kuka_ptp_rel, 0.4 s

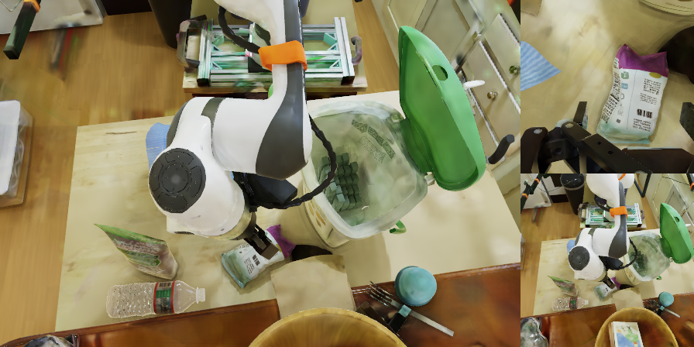R joints -13 31 4 -84 9 105 34, 655 -65 130, -15 22 -96, 74 68 4, 84. Camera 881 -47 822, -45 0 -89, 1 100 -1

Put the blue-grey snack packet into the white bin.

PTP_REL {A1 0.04, A2 3.73, A3 -0.27, A4 2.38, A5 1.12, A6 0.81, A7 3.74}
GRIP(84.9)
